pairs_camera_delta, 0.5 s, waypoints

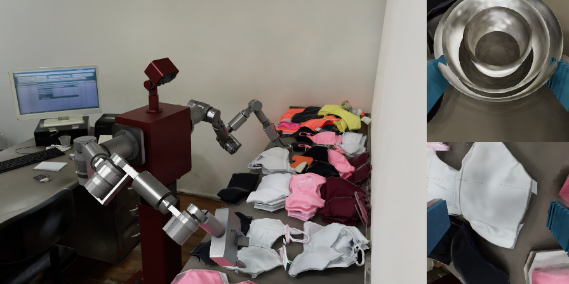R 90 339 1245, 44 54 72, -12 83 -55, 74. L 387 28 2298, 57 79 25, -6 34 -94, 70. Base. Camera 848, 0 -94 -34

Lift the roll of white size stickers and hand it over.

R: position x=+0 y=+0 z=+0 grip=+1 | L: position x=+17 y=-78 z=-54 rotation rx=+1.7 ry=+9.3 rz=-1.1 grip=-15 | base forward=+0 left=+0 turn_left=+0.0
